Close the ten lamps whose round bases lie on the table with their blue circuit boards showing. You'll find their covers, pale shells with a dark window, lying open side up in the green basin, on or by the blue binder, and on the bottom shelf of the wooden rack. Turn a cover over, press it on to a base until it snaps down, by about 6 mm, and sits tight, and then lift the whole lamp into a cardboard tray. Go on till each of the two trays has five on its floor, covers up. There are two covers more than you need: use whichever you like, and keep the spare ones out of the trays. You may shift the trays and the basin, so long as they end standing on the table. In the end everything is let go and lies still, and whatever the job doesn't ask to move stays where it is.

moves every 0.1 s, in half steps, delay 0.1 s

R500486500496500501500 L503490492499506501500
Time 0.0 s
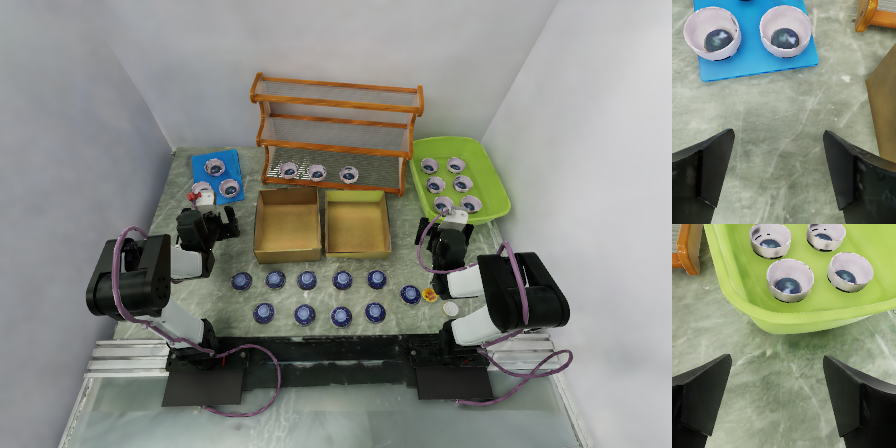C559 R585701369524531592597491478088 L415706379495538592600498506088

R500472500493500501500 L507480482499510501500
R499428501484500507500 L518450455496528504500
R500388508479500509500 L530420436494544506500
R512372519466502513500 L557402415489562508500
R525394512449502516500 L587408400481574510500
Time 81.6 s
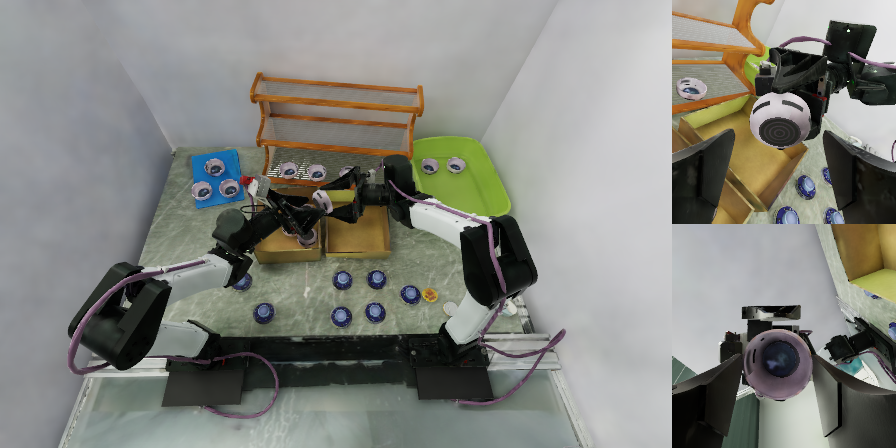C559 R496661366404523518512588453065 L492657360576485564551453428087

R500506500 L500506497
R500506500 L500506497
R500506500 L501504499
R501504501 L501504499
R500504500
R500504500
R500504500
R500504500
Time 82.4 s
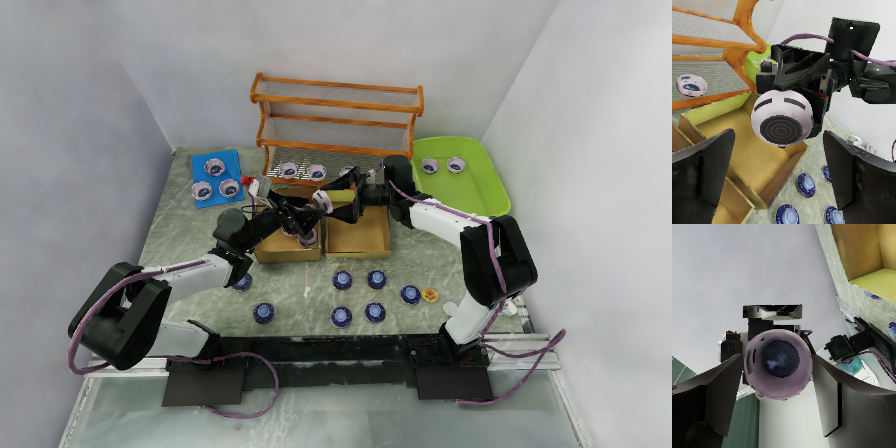C559 R496661366404523518512588453065 L492658360576486564552453428087

R500504500
hold
R500504500
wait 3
L503496503503500494500
L507498504504498493500
L515500507509498486500
L521506513510496482500
L521506516510492479500
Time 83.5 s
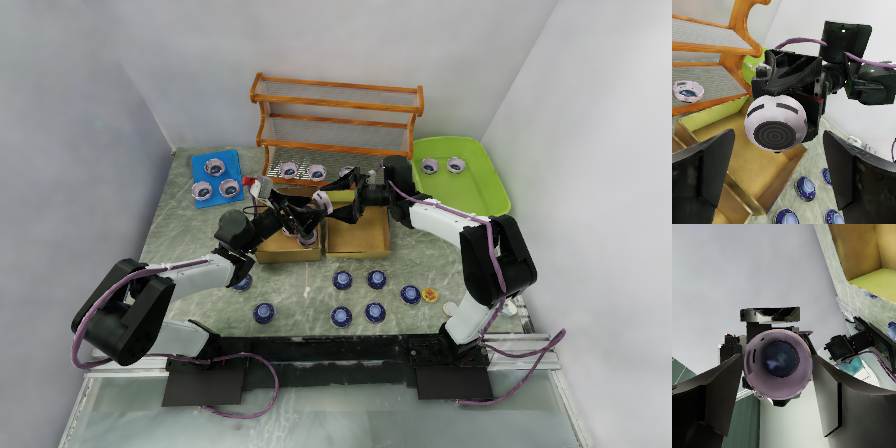C559 R496662365404523518512587453065 L495659361576481562550455426087

L514500514509490478500
L504486510509492480500
L496484507506492483500
L493488507504494487500
L494496506500496492500
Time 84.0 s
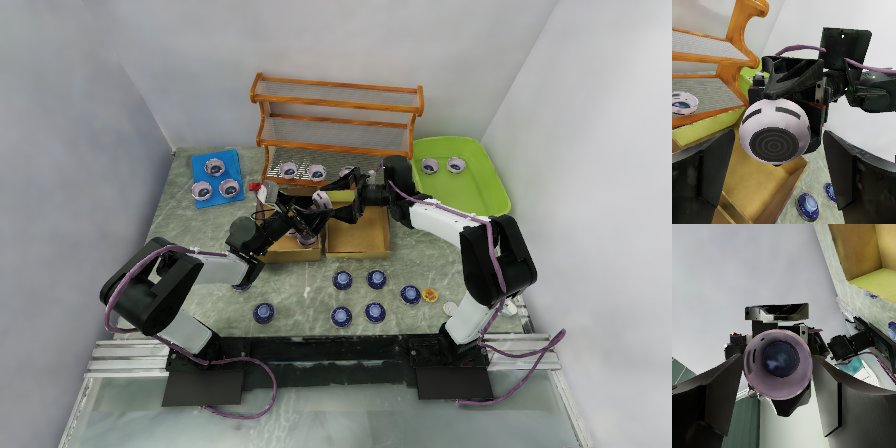C559 R496662365404523518512587453065 L497657362573473563549455425087

L496506504497498494500
L496508504496498496500
L497510503496498496500
L497508503
L497506500
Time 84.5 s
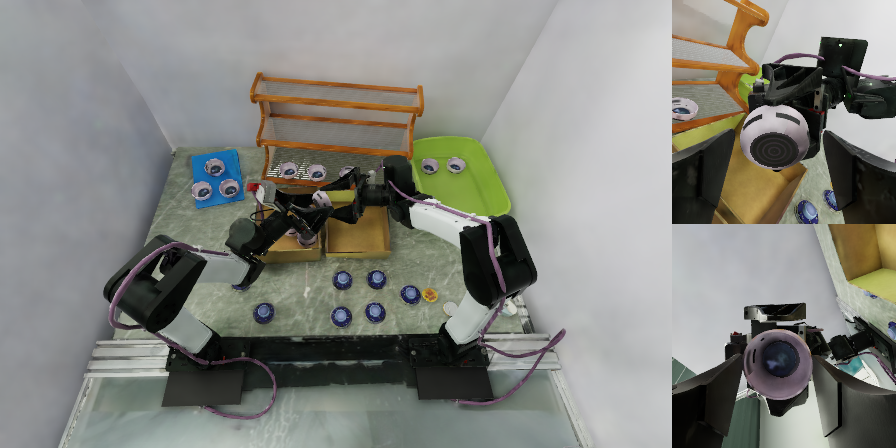C559 R496662365404523518512587453065 L497657363571471564548454425087

L499506499
L499506499
L499508499
L500508497
L499508499
L499508499
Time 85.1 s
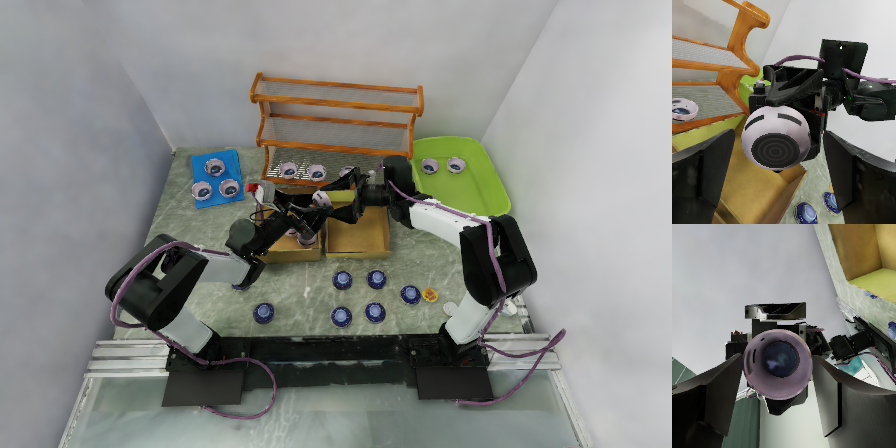C559 R496662366404523518512587453065 L496657363571471564548453426087

L500504500
hold
hold
hold
L500502500499500501463
L500504500499500501463
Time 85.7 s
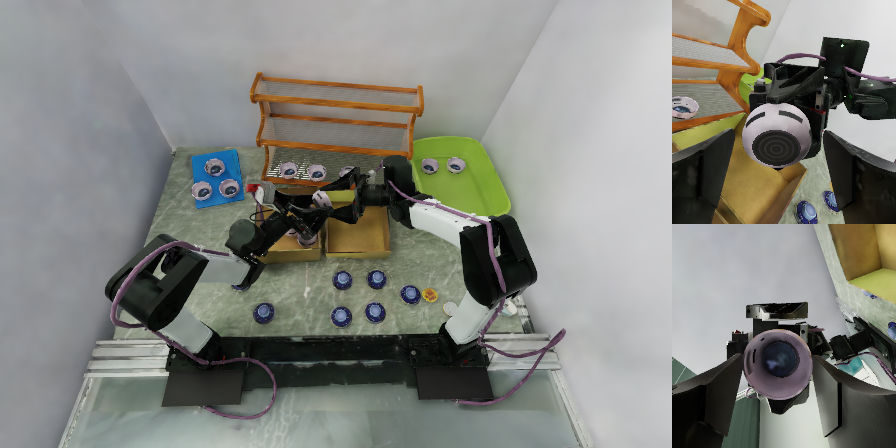C559 R496662365404523517512587453065 L496658363571471565548453426071

L500504500499500501473
L500504500499502501486
L500504500499502501486
L501504499499502501486
R500500503500500500524 L503504497
R500500503500500500524 L504504496
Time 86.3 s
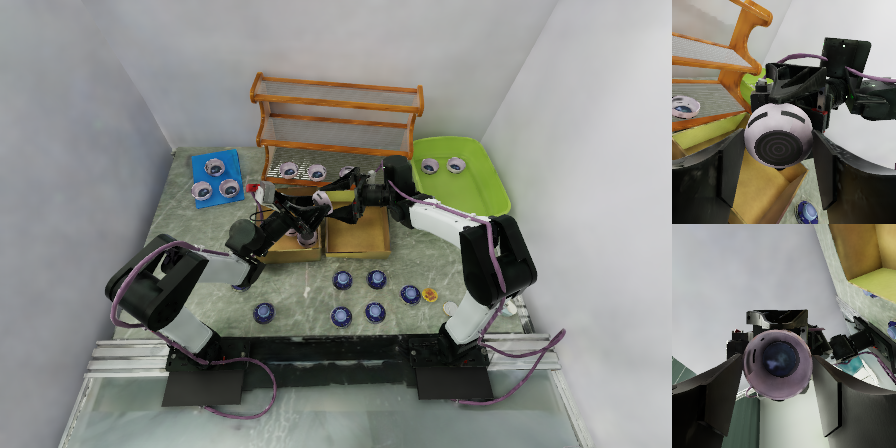C559 R496662365404523517512587453076 L496658363571471565548453426064

R511500509500500500521 L493504493
R522498515501500499500 L483504486
R553496532509498489500 L455512471490498513490
R583490545517498481500 L429512460484494521490
R619480566535494464500 L402518447469488540490
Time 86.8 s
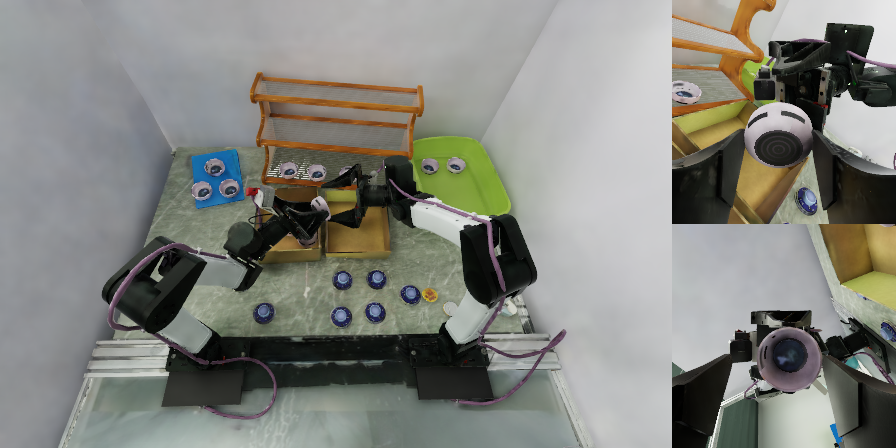C559 R504663371406529520518588455087 L489660358572480567552451430064

R640474571546490450500 L389540440458486560490
R651480565554486437500 L382588435436484581490
R659496553552484427500 L375638431415482596490
R665512547551484420500 L361658425400478607490
R667516547550484416500 L342658408394476615490
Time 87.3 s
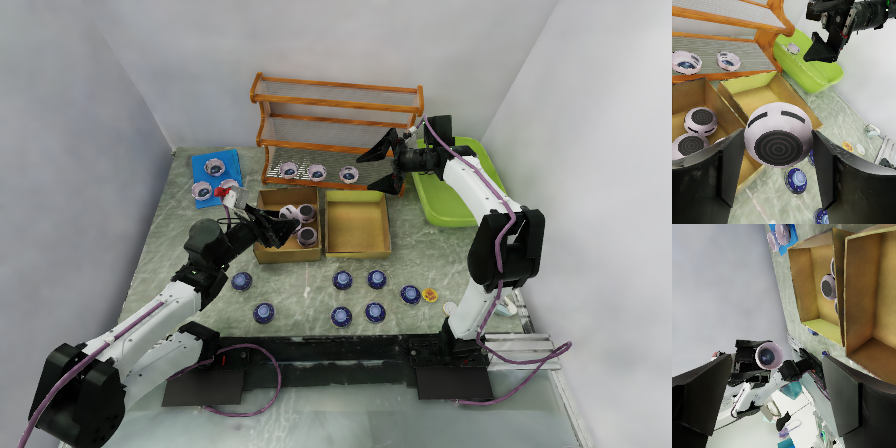C559 R529656388419549533547587486087 L474664352566513574570456445064

R670512550553486416500 L323648388393476620490
R673504553554486415500 L307636375394476624490
R673498559555488416500 L312638373400478618490
R674492569558488416500 L326642376407482608490
R660508577554490423500 L368636397429490582490
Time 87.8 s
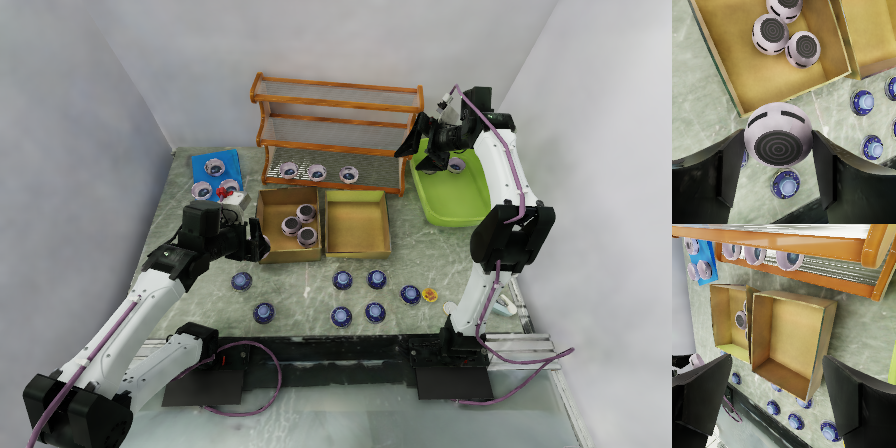C559 R560656401447568550583554515087 L449685338530577557595483474064

R647520586551490432500 L405616427455494557490
R617552601544492444500 L443582461480498534490
R595574616540492456500 L464558485493500521490
R575598625533494465500 L479532504501500513490
R564616627529496472500 L486516514507500507490
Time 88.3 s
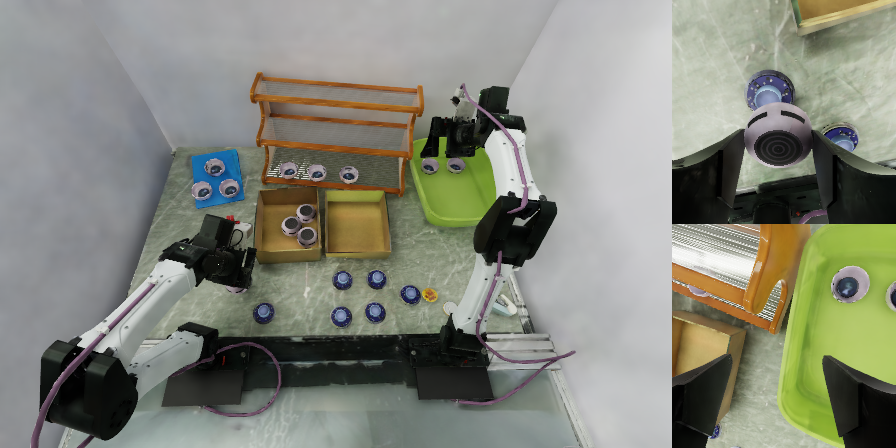C559 R580671419467570563594519528087 L438703327510593536597499477064

R560618628527498476500 L488506514508500506490
R558610624529500478500 L490502513506500506490
R554582611529500481500 L490498510506500506490
R550552601530502482500 L490498510506500506490
R542504587530502488500 L490498510504500504490
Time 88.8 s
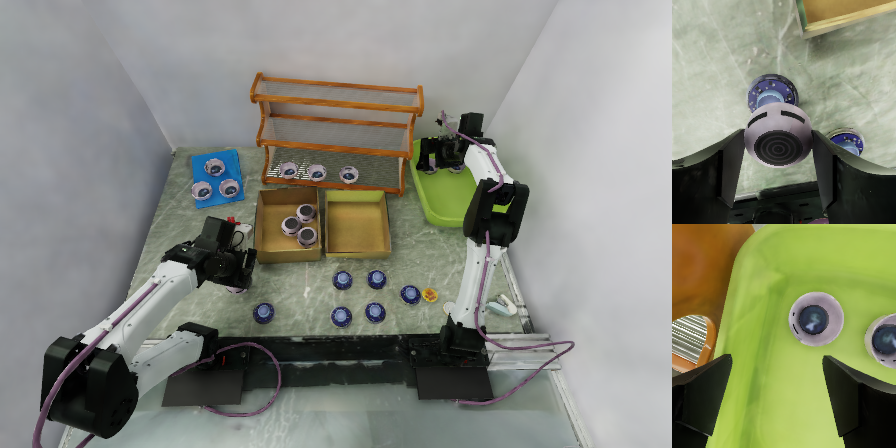C559 R586701434473572564595508531087 L438704327509592538597499478064

R535472571530502491500 L491498508504500504490
R527454554527502493500 L491500505
R525452540523502495500 L493500504
R522460532517502498500 L496500501
R521462527516502499500
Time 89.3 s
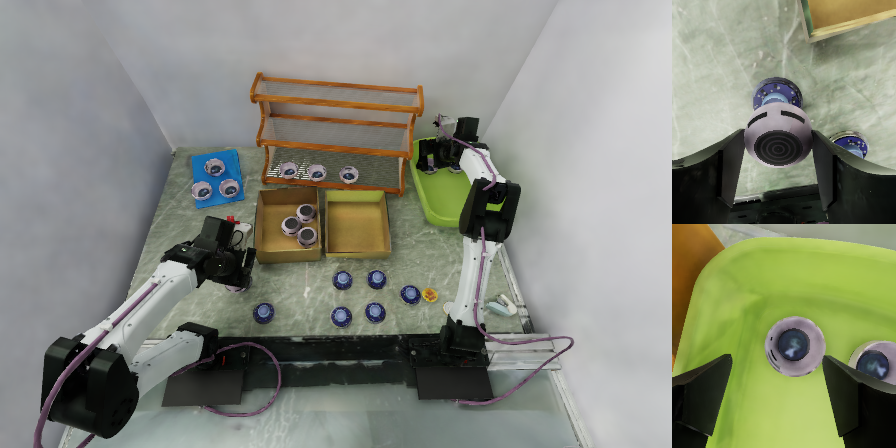C559 R588701439475568569595503532087 L437704328508592539597501477064

R521464524514502500500
R518468522513502499500
R518468522511502500500
R515470519511502500500
R508478514508502500500
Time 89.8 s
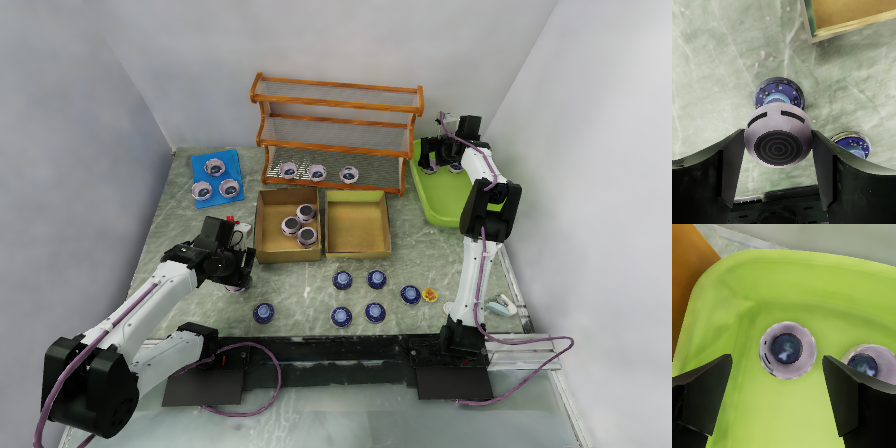C559 R590698442476565572595501531087 L437704328508592539597502477064

R501490504
R494496500
R493498498
R494500497
R494500497
R494500497
R494500497
R494500497
R494500497
R497500497
hold
R499506499 L501502504
R499512499 L501506507
R499528501 L501514518500500503490
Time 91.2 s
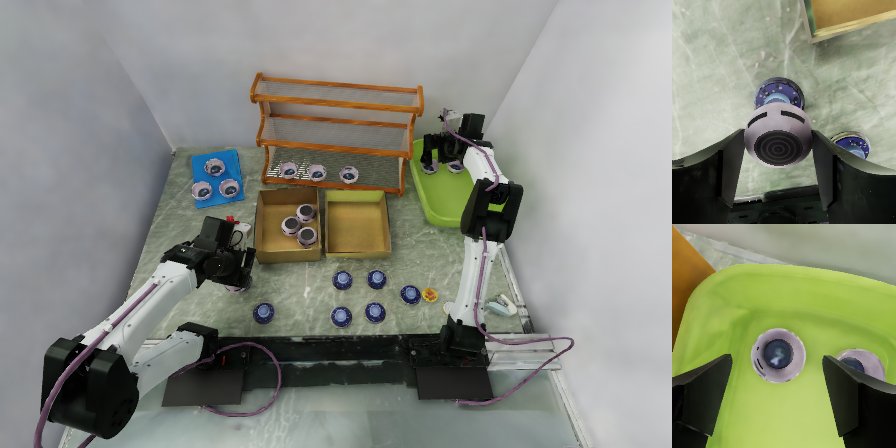C559 R591697443477563574595500531087 L437704328508591540597502477064

R500540503 L501522527
R498550507 L501530530497498506490
R498558507 L501530530497498506490
R497562506 L499530525497498506490
R499566501493500501500 L498526518494498506490
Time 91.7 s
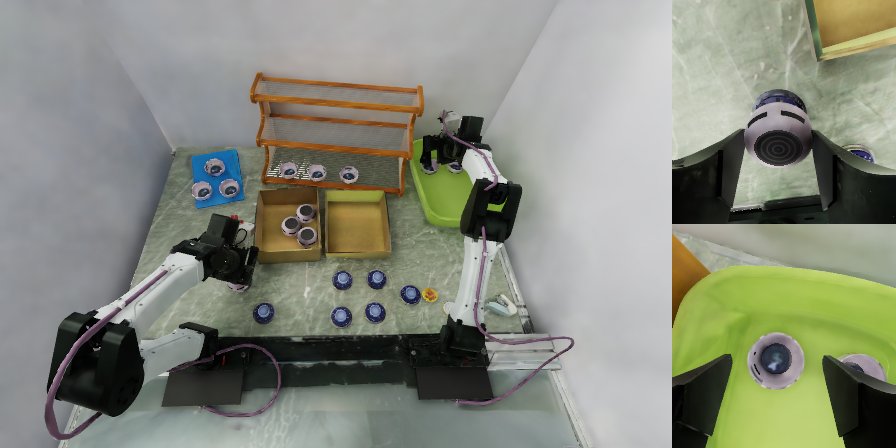C559 R591701444477562575595499530087 L437710332505593535597503478064

R497556500493500501500 L500524511493498504490
R497546500 L499526504493500504490
R497536500 L497524503493500504490
R497530500 L497522500491500503490
R497528500 L496526493489500503490
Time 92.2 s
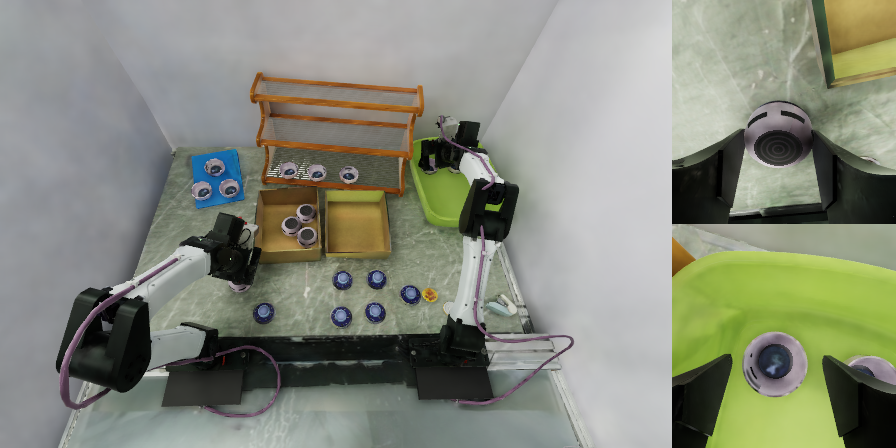C559 R591704444477563574595500530087 L437714332504595530597503478064

R497530497 L496526484487500504490
R497532497 L493528479486500503490
R497532497 L493530473483500502490
R497530497 L493530473486500503490
R497522497 L492530472484500504490
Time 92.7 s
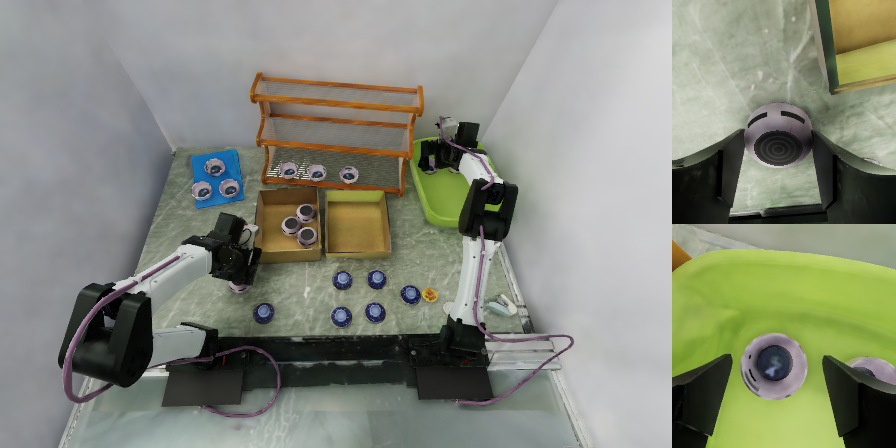C559 R591707444476564573595500530087 L437714331504595530597503478064

R497508497 L492530472484500504490
R497496500 L492530472484500504490
R497492500 L492530472484500504490
R499492501 L492530472484500504490
R497494500 L492530472484500504490
R499492501 L492530472484500504490
R499492501 L492530472484500504490
R499494501 L492530472484500504490
R500492500 L492530472484500504490
R500494500 L492530472484500504490
R500494500 L492530472484500504490
R500494500 L492530472484500504490
R500494500 L492530472484500504490
R500494500 L492530472484500504490
R500494500 L493530473484500504490
R500494500 L492530472484500504490
R500494500 L492530472484500504490
R500494500 L493530473484500504490
R500494500 L493530473484500504490
R500494500 L492530472484500504490
R500496500 L492530472484500504490
R500496500 L493530473484500504490
R501496499 L493530473484500504490
R501496499 L492530472484500504490
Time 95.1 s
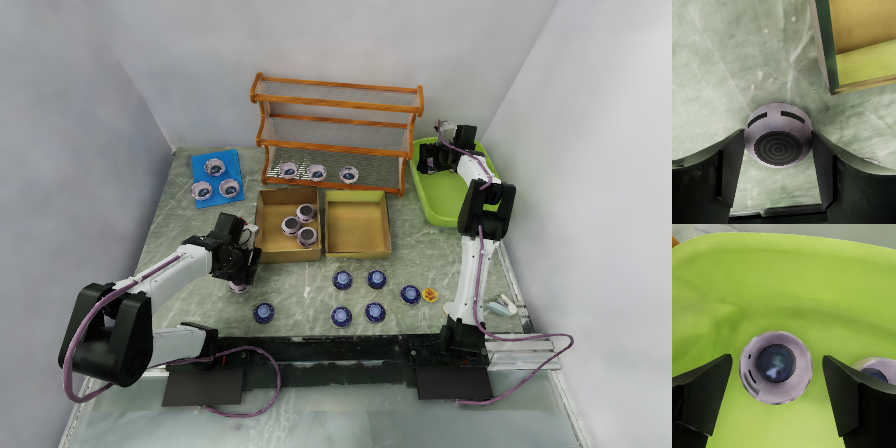C559 R591709444476564573595501530087 L437714331504595530597503478064

R500496500 L492530472484500504490
R500496500501500499463 L495520477489500503490
R501494501501500499463 L496512482493500501490
R503494500501500499473 L500478489504506499490
R503492503503500500487 L504450493514512497490
R503492503503500500487 L517400495523532498490
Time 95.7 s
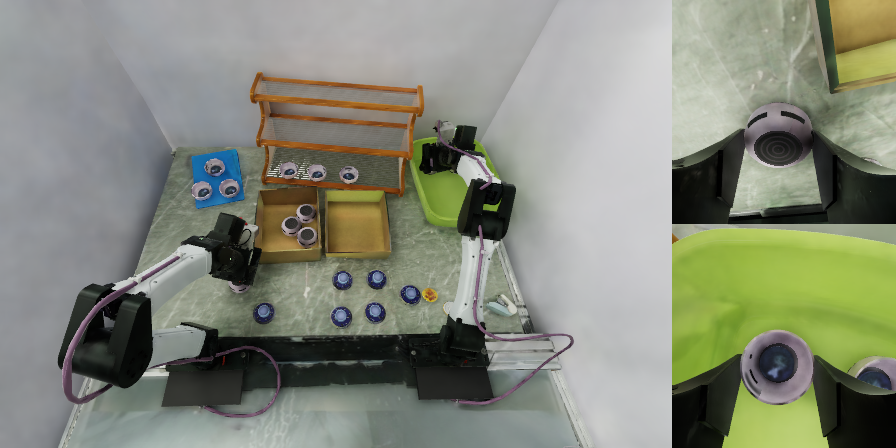C559 R591709444476565572595501531064 L436712331504595532597503477064

R503494503503500500487 L528364498527552499490
R503494503 L547350508521576505490
R503496503 L558352517514594509490
R503498503 L564400541507606516490
L565442562504612518490
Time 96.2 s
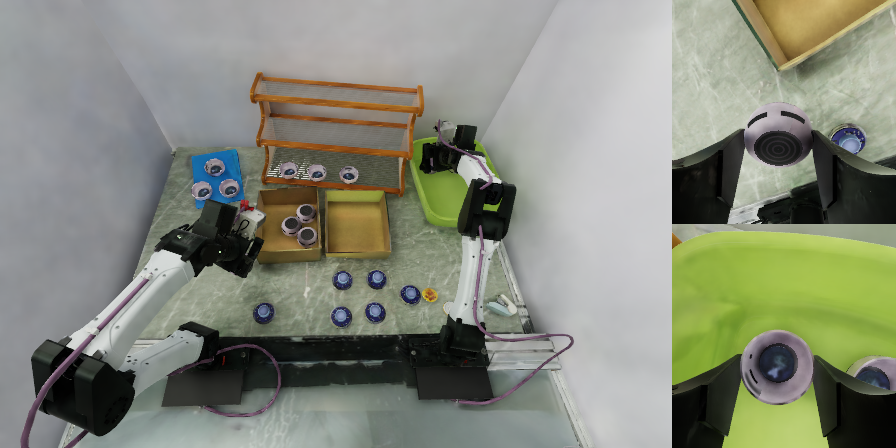C559 R591708444476564573595501531064 L444685337519587545581512443064

L570492593502614520490
L574514617507616516490
L573516619510606510490
L570504619517596503490
L559490590518574496490
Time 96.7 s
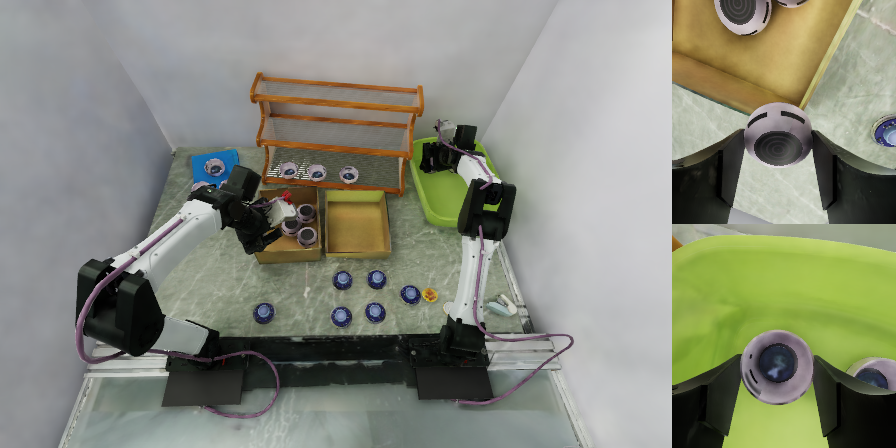C559 R591708444476564573595500531064 L454690355530592525532515406064

L547486566517554495490
L532484539511536495490
L525484526507522493490
L521484519504514493490
L517488512503510492490
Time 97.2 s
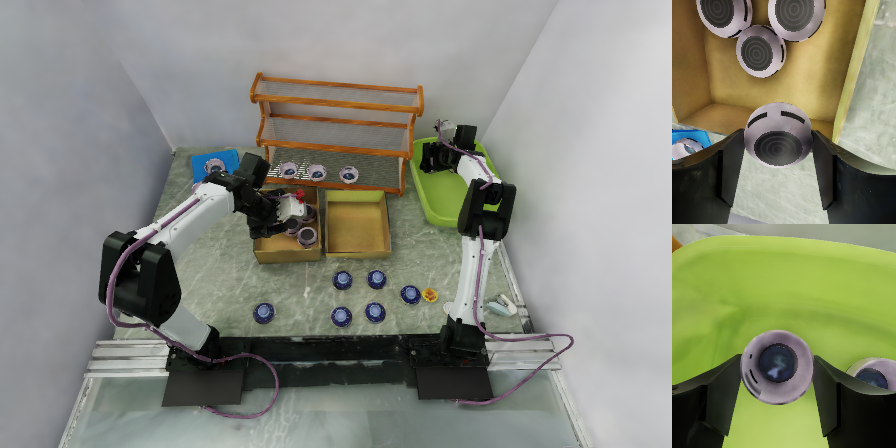C559 R591708444476564573595500531064 L458690363535591523511521403064

L515488510502508493490
L515488510502506493490
L513488510502504493490
L511490509500504494490
L507494504
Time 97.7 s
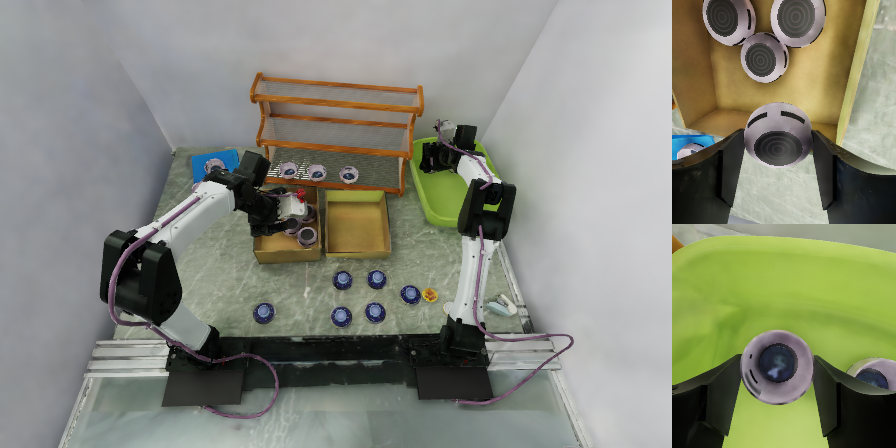C559 R591708444476564573595501531064 L460688364538589524509522403064

hold
L499502496
L497502494
L497502494
L497500497
